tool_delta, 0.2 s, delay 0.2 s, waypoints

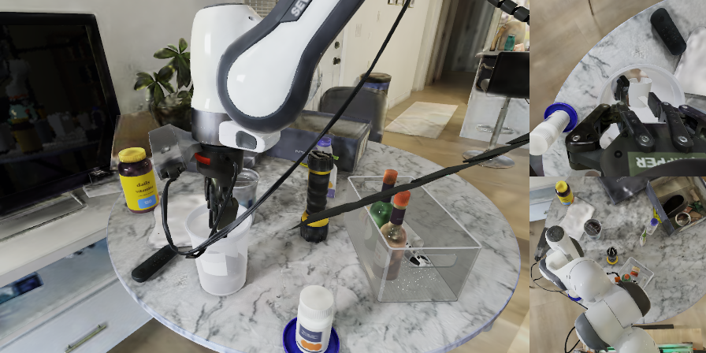R -84 326 437, -9 99 -4, -36 1 93, 40. Camera 444, 0 45 89, 100 0 0

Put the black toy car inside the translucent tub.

R506500440500500500540
